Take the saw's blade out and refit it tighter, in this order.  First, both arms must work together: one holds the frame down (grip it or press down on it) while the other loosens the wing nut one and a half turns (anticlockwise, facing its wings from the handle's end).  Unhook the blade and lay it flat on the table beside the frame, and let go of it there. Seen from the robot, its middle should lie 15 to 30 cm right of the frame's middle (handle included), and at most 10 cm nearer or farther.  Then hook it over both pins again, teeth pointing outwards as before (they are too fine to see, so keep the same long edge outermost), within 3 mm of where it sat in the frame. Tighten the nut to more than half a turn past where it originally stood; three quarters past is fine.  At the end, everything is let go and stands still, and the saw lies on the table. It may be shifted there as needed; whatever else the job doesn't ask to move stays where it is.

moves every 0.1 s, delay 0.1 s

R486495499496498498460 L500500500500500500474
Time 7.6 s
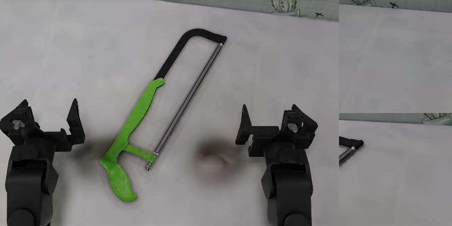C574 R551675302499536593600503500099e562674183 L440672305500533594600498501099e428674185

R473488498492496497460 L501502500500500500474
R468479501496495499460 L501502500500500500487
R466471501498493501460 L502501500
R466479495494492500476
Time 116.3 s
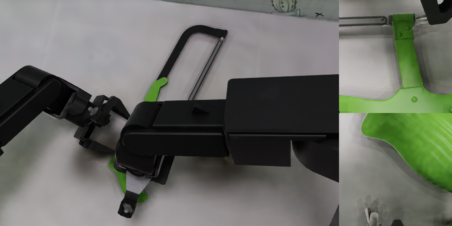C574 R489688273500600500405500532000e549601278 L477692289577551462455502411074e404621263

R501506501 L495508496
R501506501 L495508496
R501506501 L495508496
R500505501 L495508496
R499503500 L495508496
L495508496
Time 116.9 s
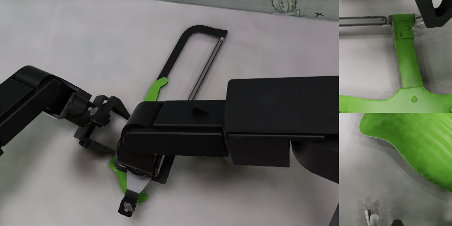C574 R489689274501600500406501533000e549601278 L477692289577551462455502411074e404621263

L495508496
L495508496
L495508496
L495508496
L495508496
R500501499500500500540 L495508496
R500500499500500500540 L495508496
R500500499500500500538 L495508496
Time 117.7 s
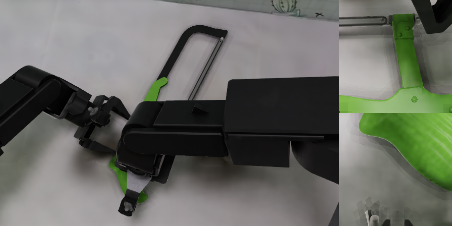C574 R488690274500600500406500534019e549602278 L477692289577551462455502411074e404621263

R502500499500500500518 L495509496
R502500500500500500506 L495508496
L495508496
L495508496
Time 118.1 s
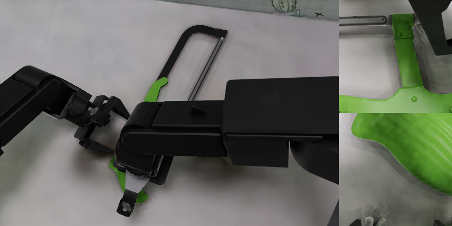C574 R488690274500600501406500534046e549602278 L477692289577551462455502411074e404621263

L495508496
L495508496
L495508496
R501503500 L495508496
R501506501 L495508496
R501507499 L495508496
R501505498 L495508496
R501503499 L495508496
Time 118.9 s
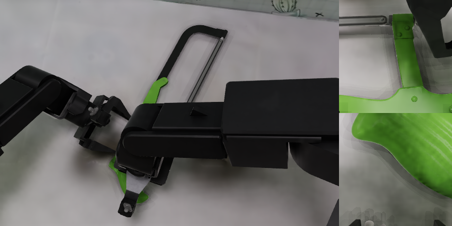C574 R488691274500600501405500533046e549602278 L477692289577551462455502411074e404621263

L495508496
L495508496
L495508496
L495508496
L495508496
L495508496
L495509496
L495508496
L495508496
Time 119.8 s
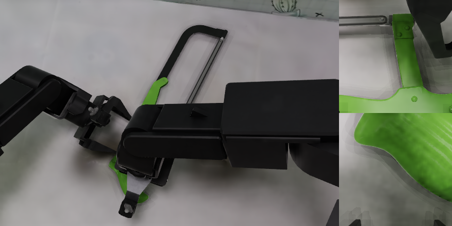C574 R489692273501600500406500533046e549603278 L477692289577551462455502411074e404621263

L495508496
R499499502 L495508496
R499501501500500500495 L495508496
R499502501500500500495 L495508496
R499503501 L495508496
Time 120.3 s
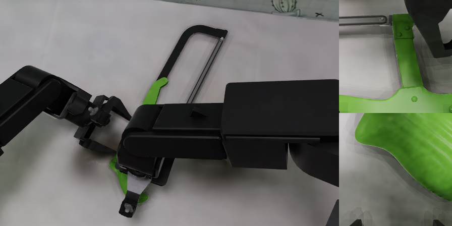C574 R489692273501600500406501533044e549603278 L477692289577551462455502411074e404621263

R499502501 L495508496
R499504500 L495508496
R498506500 L495508496
R498505499 L495508496
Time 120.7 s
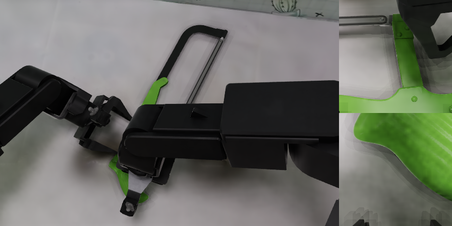C574 R489693274501600500406501533042e549604278 L477692289577551462455502411074e404621263

R498502499 L495508496
R499499498 L495508496
R502499497 L495509496
R501491497 L495508496
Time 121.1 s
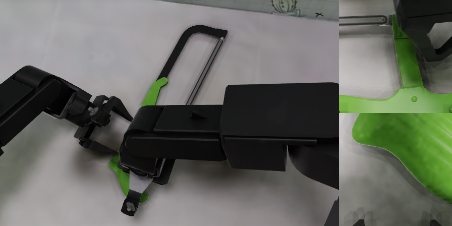C574 R490694274501600500406501533042e549604278 L477692289577551462455502411074e404621263

R501483497 L495508496
R498476498 L495508496
R495472502 L495508496
R494479502 L495508496
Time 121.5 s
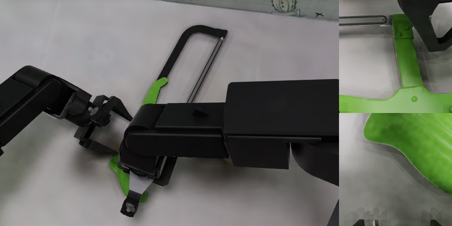C574 R490691274502600500406502535042e549603278 L477692289577551462455502411074e404621263

R495487500 L495508496
R496492496 L495508496
R496493496 L495508496
R496493496 L495508496
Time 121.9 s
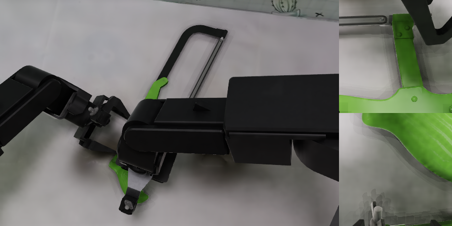C574 R490689275502600501406502535042e550600279 L477692289577551462455502411074e404621263

R496493497 L495508496
R497494498 L495508496
R499495501 L495508496
R500498501 L495508496
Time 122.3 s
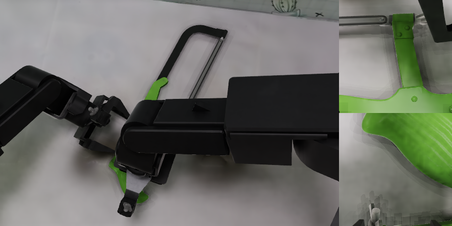C574 R489687274501600500406501533042e550600279 L477692289577551462455502411074e404621263

R500499500 L495508496
L495508496
L495508496
L495508496
L495508496
R499500500500500500460 L495508496
R498500501500500500460 L495508496
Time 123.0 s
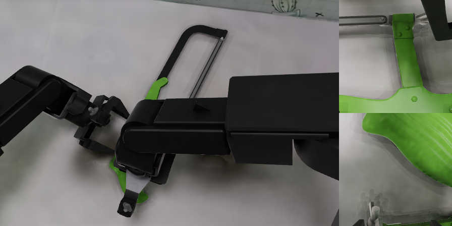C574 R489687274501600500406500533034e550599279 L477692289577551462455502411074e404621263

R499503501500500500474 L495508496
R499506501500500500494 L495508496
R499507500 L495508496
R499509500 L495508496
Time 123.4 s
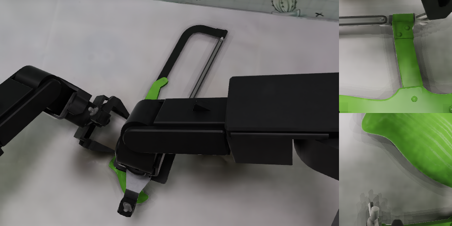C574 R489687274500600500406500533000e550600279 L477692289577551462455502411074e404621263

R499512499 L495508496
R500511498 L495508496
R500508499 L495508496
R500506501 L495508496
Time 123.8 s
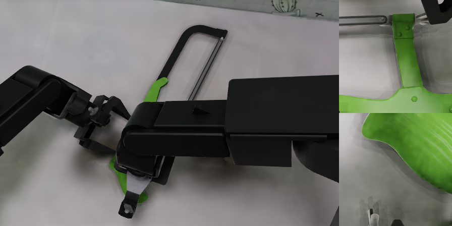C574 R489688273500600500405500532000e550601278 L477692289577551462455502411074e404621263

R500506501 L495508496
R500506501 L495508496
R500506501 L495508496
R500505501 L495508496
R499503500 L495508496
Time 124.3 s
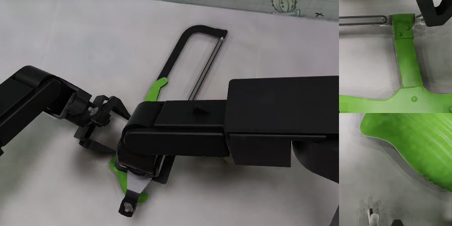C574 R489689274500600500406500533000e550601278 L477692289577551462455502411074e404621263

L495508496
L495508496
R499501498 L495508496
R499501498 L495508496
L495508496
